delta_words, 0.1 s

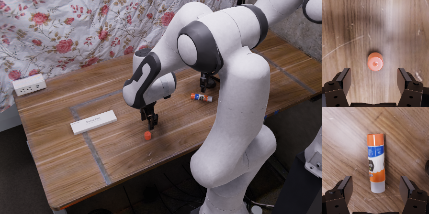R 191 942 1159, 0 100 0, 30 0 95, 55. L -58 943 930, -1 100 0, 49 0 -87, 55. Camera 1032, 0 68 73, 100 1 0

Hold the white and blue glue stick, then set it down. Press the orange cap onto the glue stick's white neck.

R left 5 down 5 away 3 ccw 2 open 1 L left 3 down 5 away 2 tipaway 0 open 1
